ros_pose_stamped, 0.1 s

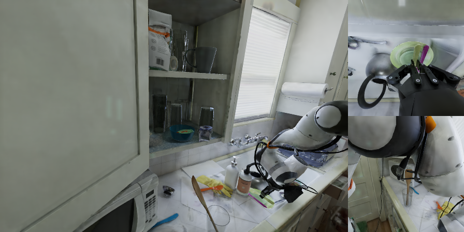R 364 -435 134, 33 -11 -94, 30 95 0, 15. Camera 298 494 825, 65 -71 -27, -73 -68 5
pose: {position: {x: 0.3644, y: -0.4355, z: 0.1343}, orientation: {x: 0.150, y: 0.972, z: -0.027, w: 0.176}}
gripper: {position: 0.0147}

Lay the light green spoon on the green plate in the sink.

pose: {position: {x: 0.3714, y: -0.4437, z: 0.1201}, orientation: {x: 0.153, y: 0.971, z: -0.028, w: 0.181}}
gripper: {position: 0.0000}
